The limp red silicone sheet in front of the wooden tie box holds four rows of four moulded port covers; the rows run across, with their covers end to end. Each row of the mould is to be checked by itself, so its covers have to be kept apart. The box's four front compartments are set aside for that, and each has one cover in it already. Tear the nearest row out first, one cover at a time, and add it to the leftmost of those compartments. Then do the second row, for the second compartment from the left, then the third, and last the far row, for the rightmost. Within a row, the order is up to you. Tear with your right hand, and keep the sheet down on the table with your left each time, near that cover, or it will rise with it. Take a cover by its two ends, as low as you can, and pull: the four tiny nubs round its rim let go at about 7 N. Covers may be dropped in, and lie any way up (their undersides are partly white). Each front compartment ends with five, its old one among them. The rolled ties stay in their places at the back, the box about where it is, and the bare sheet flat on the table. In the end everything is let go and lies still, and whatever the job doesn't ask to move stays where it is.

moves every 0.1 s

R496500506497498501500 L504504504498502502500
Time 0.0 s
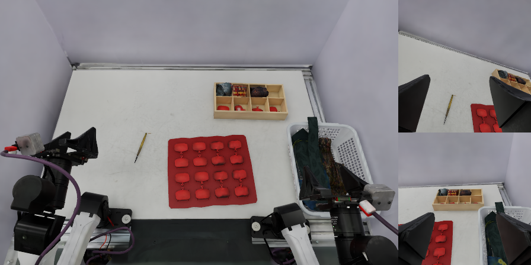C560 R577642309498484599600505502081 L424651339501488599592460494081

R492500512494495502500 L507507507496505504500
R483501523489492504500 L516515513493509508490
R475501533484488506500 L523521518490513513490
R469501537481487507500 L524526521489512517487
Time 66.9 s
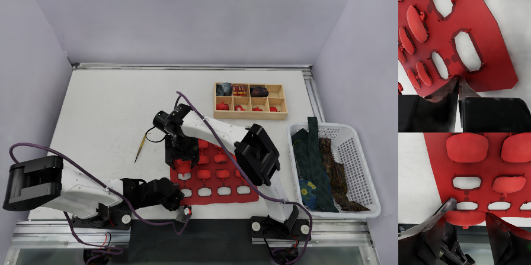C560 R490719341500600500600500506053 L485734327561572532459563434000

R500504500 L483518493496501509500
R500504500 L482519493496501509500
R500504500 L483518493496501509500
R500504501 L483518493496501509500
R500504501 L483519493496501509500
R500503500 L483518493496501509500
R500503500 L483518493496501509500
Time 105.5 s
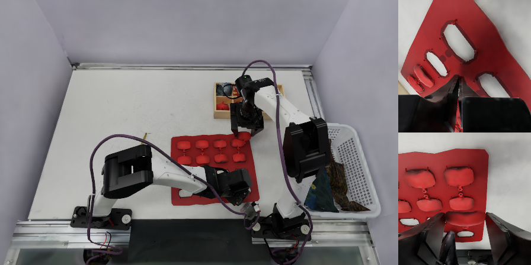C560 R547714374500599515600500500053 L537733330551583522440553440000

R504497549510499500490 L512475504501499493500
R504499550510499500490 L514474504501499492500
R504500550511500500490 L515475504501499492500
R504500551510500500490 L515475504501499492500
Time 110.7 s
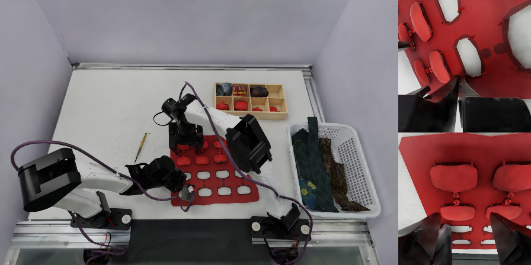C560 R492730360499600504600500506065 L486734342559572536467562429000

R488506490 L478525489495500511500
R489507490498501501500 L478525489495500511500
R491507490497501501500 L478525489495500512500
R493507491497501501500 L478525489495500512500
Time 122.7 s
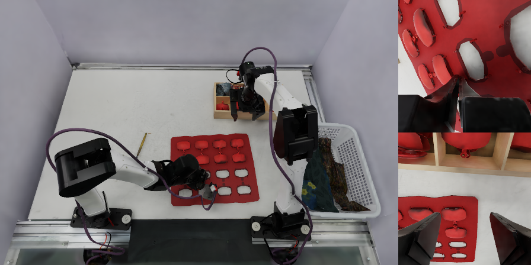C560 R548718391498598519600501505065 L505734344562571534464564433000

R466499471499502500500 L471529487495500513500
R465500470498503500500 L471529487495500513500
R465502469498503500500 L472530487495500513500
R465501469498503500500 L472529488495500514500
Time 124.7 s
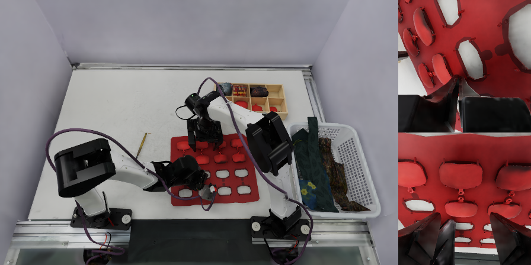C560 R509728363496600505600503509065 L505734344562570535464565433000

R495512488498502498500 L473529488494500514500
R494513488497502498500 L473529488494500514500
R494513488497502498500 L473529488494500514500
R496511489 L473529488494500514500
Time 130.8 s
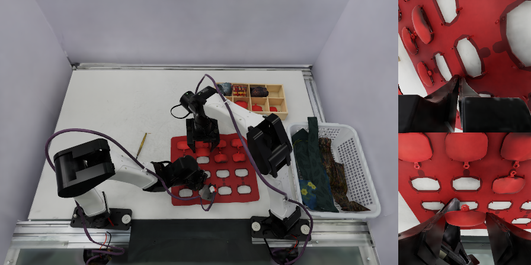C560 R508720358500600499600500506053 L504734344562570535464565433000

R500502500 L475529488494500513500
L475529488494500513500
L475529488493500513500
L475529488493500513500
L475529488494500513500
R504499503 L475529488494500513500
R509498507501500500490 L475529488493500513500
R517496514502500500490 L480523490493500513500
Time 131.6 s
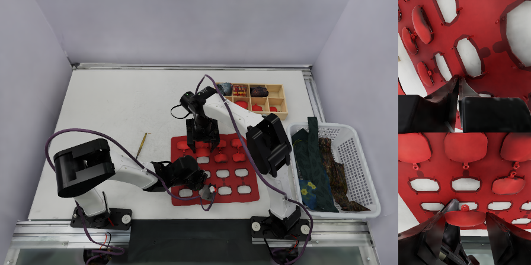C560 R508720358501600499600499506053 L504734344562570535464565433000

R524494519504500500490 L485517493494500513500
R532492525505500500490 L492506496494500513500
R536490527506499501490 L498495499494500512500
R537487528507499501490 L498484499495500509500
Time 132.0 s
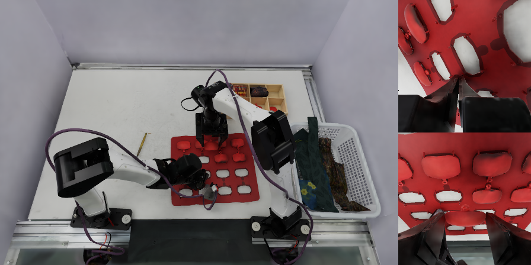C560 R516720364502600500600498503053 L504734344556576533459560431000

R537485528508498501490 L499473500496500505500
R536483528509498502490 L502471501
R535483528510497502490 L507470503
R535484528510497502490 L511476504502501496500
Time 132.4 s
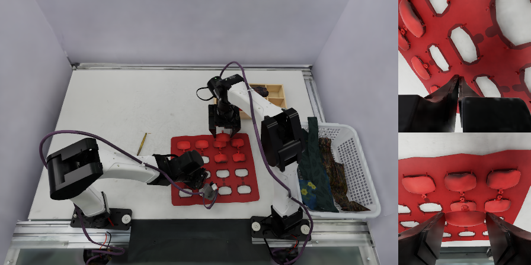C560 R529718374501600506600499500053 L501731342549582529454553429000

R535485529510497501490 L511482505502501496500
R535487529509497501490 L513483506502500495500
R535488530509497501490 L515481507503500493500
R535488532510498501490 L516480508503500492500
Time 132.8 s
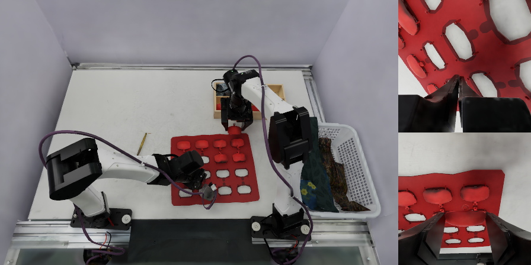C560 R540718381502599510600499499053 L500731342547583528453551428000

R534487535511498501490 L516480508503500492500
R532488538512498501490 L515482507503500493500
R531488540512497501490 L513485505503501494500
R530492542511497501490 L515492504502501496500
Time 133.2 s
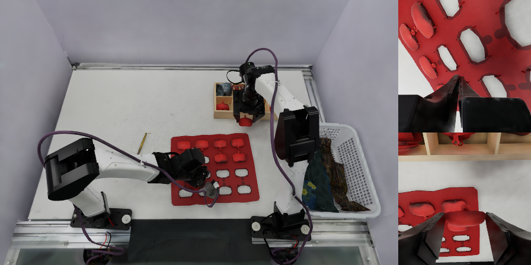C560 R551716390501598518600499497053 L503727343551581530455555429000

R529496542510497501490 L517497504
R528499543508497501490 L527501505501502499500
R526500542507497501490 L534507505501503501500
R524498542507497501490 L538513504500504502500
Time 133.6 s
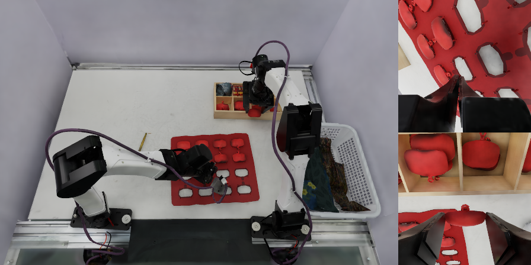C560 R561717402502597524600499496053 L512725346554578530457557430000

R522498539506497501490 L539513502500504503500
R518498532505497502490 L533514501500504502500
R514498526504497502490 L526516500500503502500
R508497515502497502490 L513523498500503503500
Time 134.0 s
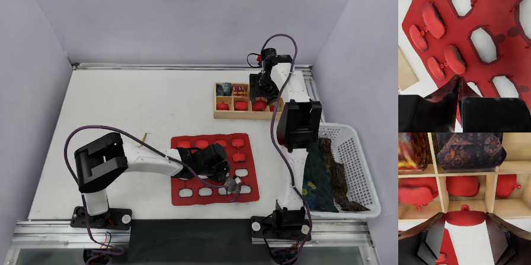C560 R568717412503596528600498495053 L522727347555578529455557431000

R504496510501497502490 L507526497500502504500
R500495505501497502514 L503525497500502503500
R499496503501497502513 L502523498
R499496502501497502511 L501521498
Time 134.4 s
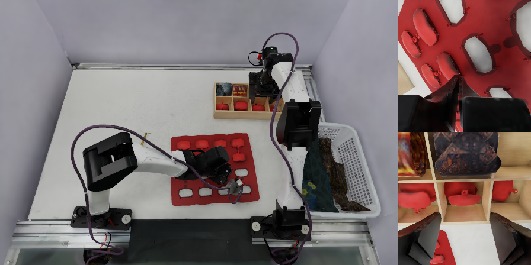C560 R569717413503596528600498496065 L524731347555578529455557431000

R499496502501498502500 L500522497
R499496502 L495524496500502503500
R499496502 L491526494500502504500
R496492497 L486527492500502504500
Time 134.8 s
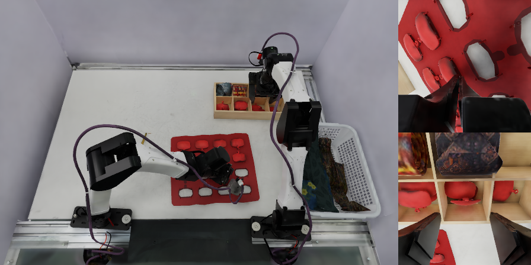C560 R569717413502596528600499497065 L525732347557577529456558432000

R493489491 L482528490500502505500
R486487478500499500500 L481528489500501505500
R481485467499499500500 L482525490500501504500
R475481462500499501500 L478526489499501505500
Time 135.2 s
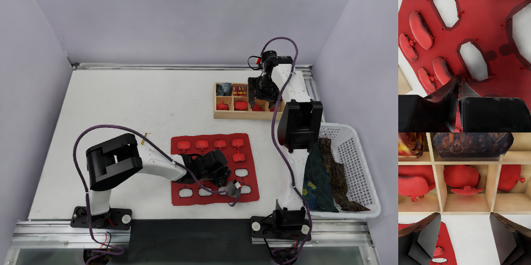C560 R567718406501597523600499499065 L524734347559575530457561433000

R469480464502499501500 L474529488498501507500
R468486465502499501500 L472531486497501509500
R469494465501500501500 L469533485497501510500
R470500466499501501500 L468534485497501511500
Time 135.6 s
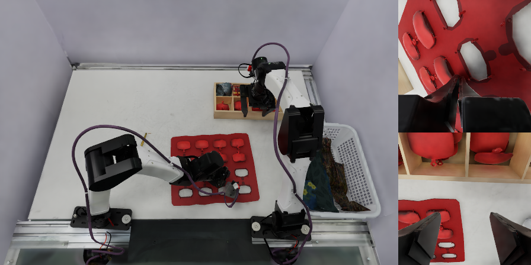C560 R558716394500598520600500503065 L524734346562572531460564434000

R469502467498501501500 L468535485496501512500
R469503469498501501500 L469535486496501514500
R468504468498501501500 L469535486495501514500
R468505467498501501500 L469535486495501514500
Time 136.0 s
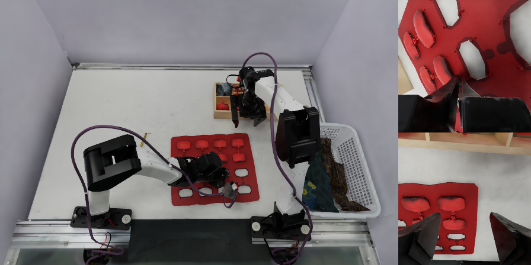C560 R549719384499599513600500505065 L524734346563571532461565435000

R467506467498502501500 L469535486495501514500
R467507468498502502500 L469535486495501515500
R467508468498502502500 L471533486495501515500
R468509467497502502500 L471533487495500515500
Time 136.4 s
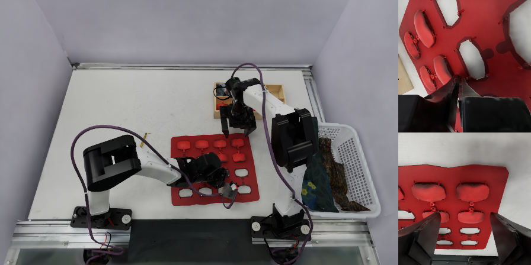C560 R539723374499600508600500507065 L523734346564570532461565435000

R470509469497502502500 L471533487495500515500
R477505477499502502500 L472533487495500514500
R481506480500503502500 L472533487494500514500
R484506483501503502500 L472533487494500514500
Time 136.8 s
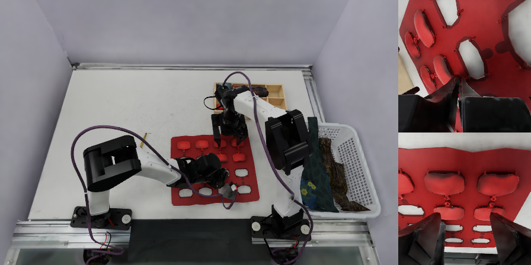C560 R533727368499600504600501508065 L523734346564570533461566436000

R485506482501503501500 L472533487494501515500
R487502487 L472533487494501515500
R489500489502502502500 L472533487494501515500
R491500491502502502500 L472533487494500514500
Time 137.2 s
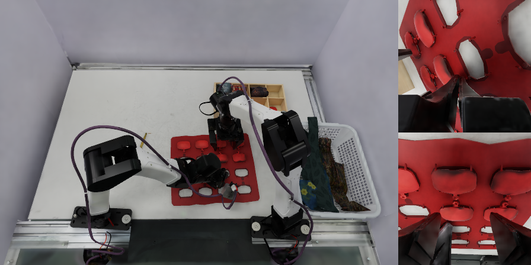C560 R529730365499600503600501508065 L523734346564570533461566436000

R493500490 L472533487494500515500
R492500490 L472533487494500515500
R492501490 L472533487494500515500
R493500490 L472533488494500515500
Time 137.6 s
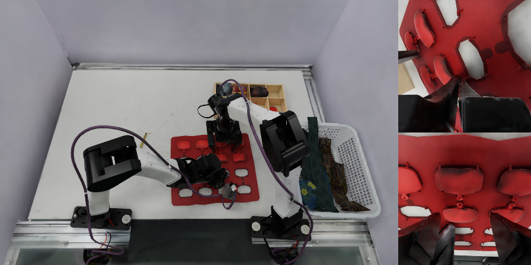C560 R528731363498600503600501508065 L523734346564570533461566436000

R493501490501502501500 L472533487494501514500
R493501490 L472533487494501514500
R494500492 L472533487494500514500
R496500492 L472533488493500515500
